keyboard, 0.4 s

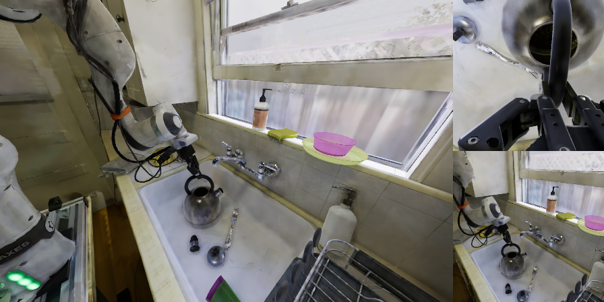R -125 424 556, 38 92 -8, -12 14 98, 18. Camera 500, 1 46 89, 100 -1 0

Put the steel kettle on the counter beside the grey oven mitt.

> a73 r81 w8 k4 q12 j3 x18
